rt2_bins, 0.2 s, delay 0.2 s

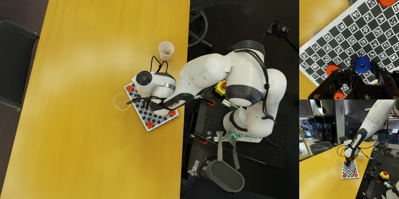R 493 17 54, -5 -5 -100, -12 99 -5, 36. Camera 370 421 1404, 8 -29 -95, -96 -29 0

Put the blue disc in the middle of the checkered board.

0 128 128 125 128 128 128 254
